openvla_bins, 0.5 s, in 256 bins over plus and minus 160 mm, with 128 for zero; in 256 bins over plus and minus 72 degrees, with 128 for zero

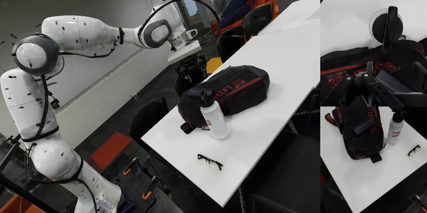R 175 -135 799, 50 74 45, -85 35 38, 60. Camera 681, -48 -76 -44

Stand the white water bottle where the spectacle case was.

129 137 114 130 132 132 185
